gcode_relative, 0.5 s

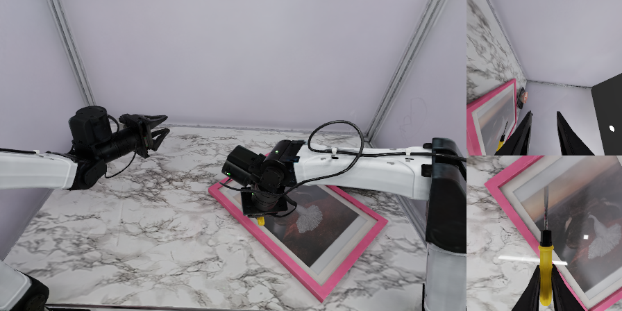R 253 -61 99, 37 0 -93, 12 -99 5, 16. L 405 199 247, 77 -63 -6, 11 4 99, 37. Camera -167 24 640, 76 -2 -65, 1 -100 4

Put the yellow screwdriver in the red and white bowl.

T1 G91 G1 X32.1 Y-42.4 Z14.2 A0.3 B-1.8 C-0.8 S9.0
T2 G91 G1 X0.0 Y0.0 Z0.0 A0.0 B0.0 C0.0 S38.2
